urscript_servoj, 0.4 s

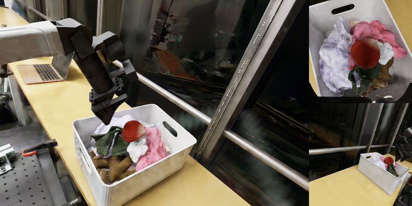R joints 3 124 138 -74 12 19, 474 2 238, 49 -18 -85, -34 -94 0, 58. Camera 281 -387 560, 62 62 -49, 77 -60 22
servoj([0.0447, 2.1636, 2.4007, -1.2972, 0.2016, 0.3380])
rq_move(57)

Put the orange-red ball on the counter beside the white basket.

servoj([0.0423, 2.2525, 2.3497, -1.1471, 0.2039, 0.3337])
rq_move(58)
